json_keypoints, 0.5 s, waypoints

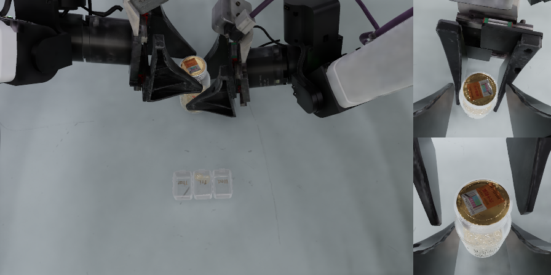R 415 0 38, 8 98 -16, 100 -7 2, 50. L 414 -1 92, 8 -96 -28, -99 -9 4, 61. Camera 96 -14 459, 48 0 -88, -6 -100 -3
{"right": {"points": [406.1, -118.1, 56.7, 380.2, 2.7, 36.9, 450.5, -2.6, 38.6]}, "left": {"points": [404.5, 113.4, 125.7, 373.4, -5.0, 93.5, 454.0, 2.4, 90.0]}}

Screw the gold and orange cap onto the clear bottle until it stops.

{"right": {"points": [369.8, -110.6, 60.0, 403.5, 3.6, 39.6, 429.7, -7.6, 39.8]}, "left": {"points": [369.0, 104.0, 145.8, 379.6, -18.4, 114.8, 453.8, 15.0, 114.9]}}
